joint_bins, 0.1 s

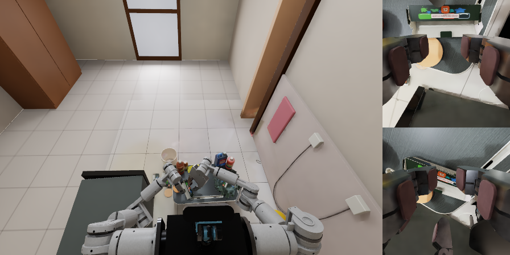R joints 147 -105 15 48 60 -75 -72, 485 13 76, -3 22 -97, -78 -61 -11, 43. L joints -109 -97 141 -93 -15 100 14, 463 105 105, 5 -18 -98, -95 -32 1, 67. Camera -86 66 1549, 65 -3 -76, -3 -100 2

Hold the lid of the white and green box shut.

129 127 129 124 130 128 128 107 129 127 130 129 132 127 124 167
